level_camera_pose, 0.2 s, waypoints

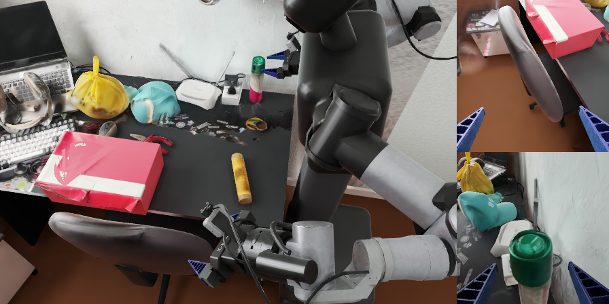R 141 902 1105, -91 25 34, 35 0 94, 79. L -50 755 332, -69 58 42, 52 0 86, 103. Camera 1092, 0 79 61, 100 0 0
R535726526409525534535500594079 L487689333431558542552500586103

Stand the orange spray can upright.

R541724524409526533534500594080
